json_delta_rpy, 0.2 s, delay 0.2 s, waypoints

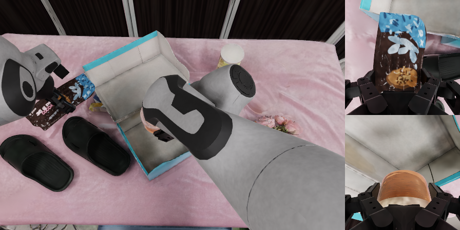R 483 28 156, 7 50 -86, -99 15 1, 81. L 527 320 161, 12 -12 -99, -66 -75 1, 72. Camera 217 -12 850, 38 1 -93, 5 -100 1

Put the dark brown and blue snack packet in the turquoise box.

{"right": {"position": {"x": -12.8, "y": 43.6, "z": -66.1}, "rotation": {"roll": -0.1, "pitch": -0.3, "yaw": 0.8}, "grip": 0.48}, "left": {"position": {"x": -69.0, "y": -65.8, "z": 10.1}, "rotation": {"roll": 0.3, "pitch": 0.0, "yaw": 12.1}}}
